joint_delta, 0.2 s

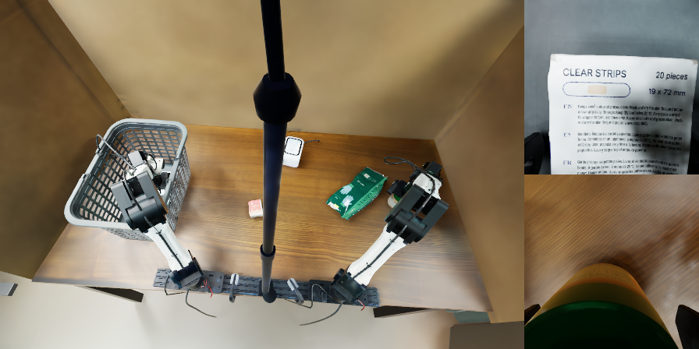R joints -38 125 95 -43 0 0, 381 -545 46, 22 -16 -96, -61 -79 -1, 94. L joints 35 113 71 -27 9 22, 373 476 41, 40 7 -91, 18 -98 0, 86. Camera -147 15 979, 54 3 -84, 8 -100 1

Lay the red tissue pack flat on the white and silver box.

R500494512492499500501 L499492519486501499501
